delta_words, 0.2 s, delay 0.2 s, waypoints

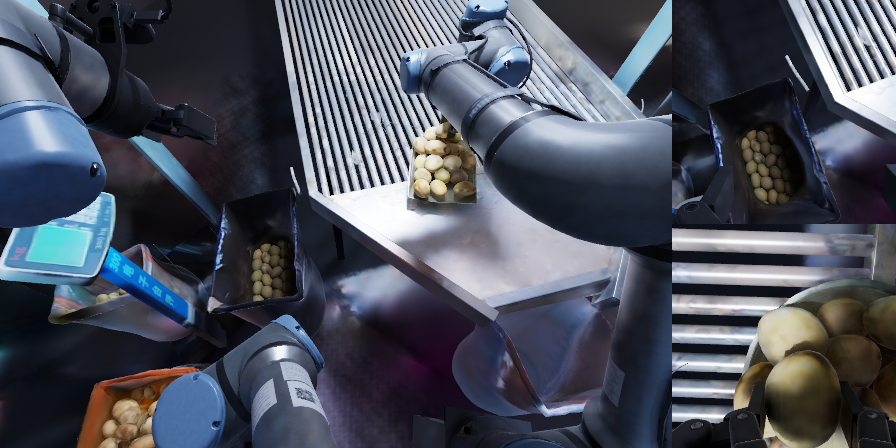R 265 644 652, 0 100 0, 22 0 -97, 44. L -253 337 350, 10 89 45, 99 -2 -17, 87. Camera 755, -6 87 49, 100 7 0

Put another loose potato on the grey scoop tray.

R down 4 near 1 tipaway 0 close 41 L open 1
